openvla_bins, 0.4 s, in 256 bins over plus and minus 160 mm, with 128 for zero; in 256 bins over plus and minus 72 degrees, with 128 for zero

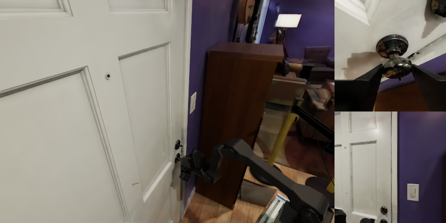R 105 309 1021, -47 -6 88, 48 -86 20, 48. Camera 612, -3 -86 -52

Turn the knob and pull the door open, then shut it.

160 139 108 110 118 154 128
